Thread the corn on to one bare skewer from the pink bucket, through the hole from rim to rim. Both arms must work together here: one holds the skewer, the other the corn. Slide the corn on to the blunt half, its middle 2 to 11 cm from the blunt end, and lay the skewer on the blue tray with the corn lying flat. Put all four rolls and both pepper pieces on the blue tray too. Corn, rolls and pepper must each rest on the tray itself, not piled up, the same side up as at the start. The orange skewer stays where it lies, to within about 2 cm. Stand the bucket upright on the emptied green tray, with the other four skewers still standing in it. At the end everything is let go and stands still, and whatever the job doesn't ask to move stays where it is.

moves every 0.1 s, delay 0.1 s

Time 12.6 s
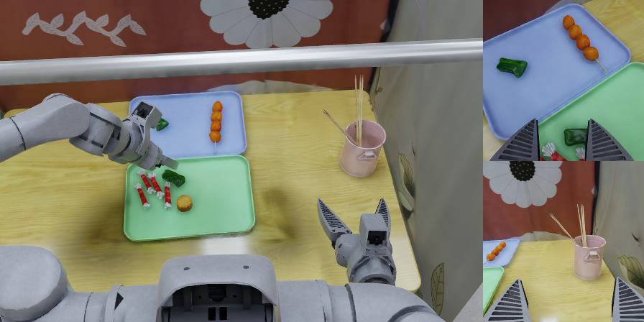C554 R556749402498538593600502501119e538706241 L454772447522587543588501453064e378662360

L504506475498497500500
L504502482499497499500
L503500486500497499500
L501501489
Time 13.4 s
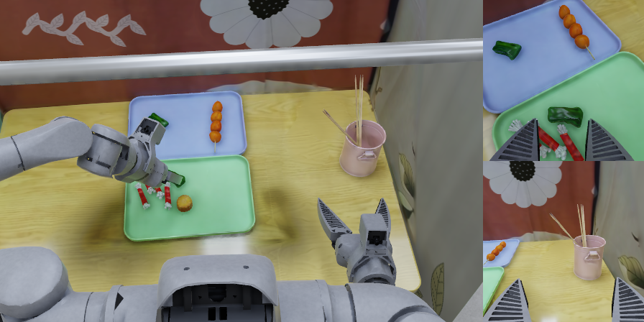C554 R556749402498538593600502501119e538706241 L456773436519588544591501458064e375665357

L501501492
L502501493
L501501495
L500500497
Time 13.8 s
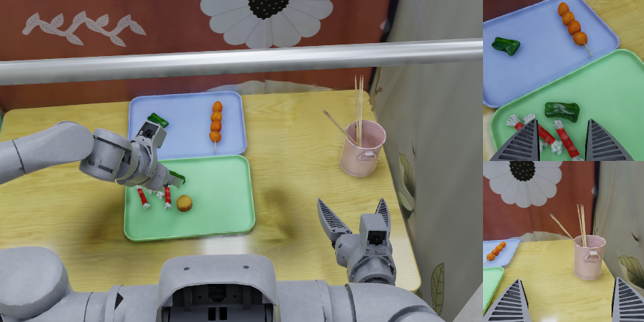C554 R556749402498538593600502501119e538706241 L456774434519588544591501459064e375665356

L499500498
hold
hold
hold
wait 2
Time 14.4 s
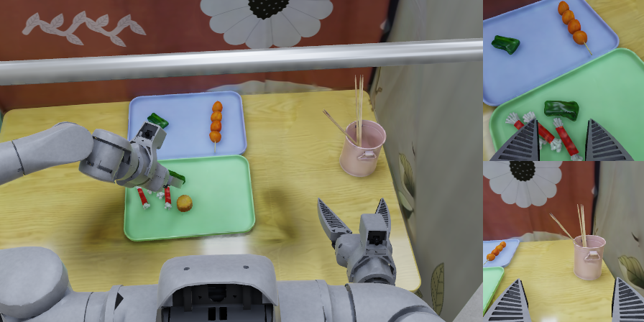C554 R556749402498538593600502501119e538706241 L456774434519588543591501459064e375665356

hold
L502503505
L504505511
L506508515
L506509516
